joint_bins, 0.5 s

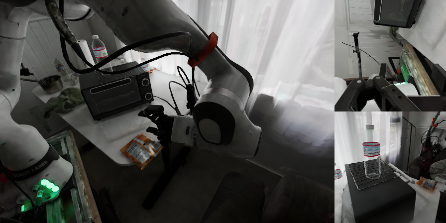R joints -15 36 -29 -107 37 62 96, 349 -121 204, -35 91 -24, 14 -20 -97, 69. Camera 197 -503 565, 42 65 -63, 81 -59 -7

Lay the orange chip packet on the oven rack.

97 177 138 172 136 104 126 202
